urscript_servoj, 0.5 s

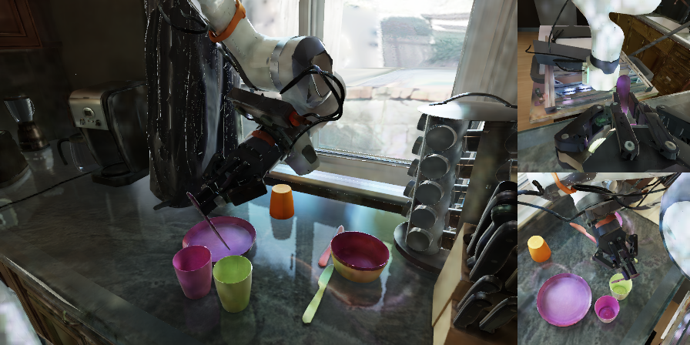R joints -18 14 -2 -118 2 67 -6, 278 -91 235, -84 35 -42, 34 94 10, 19. Camera -12 -356 457, 80 45 -41, 47 -88 -4
servoj([-0.3163, 0.2361, -0.0424, -2.0585, 0.0427, 1.1771, -0.1010])
rq_move(199)

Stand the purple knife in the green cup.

servoj([-0.3076, 0.4305, -0.0525, -2.0218, 0.0184, 1.2665, -0.0318])
rq_move(254)
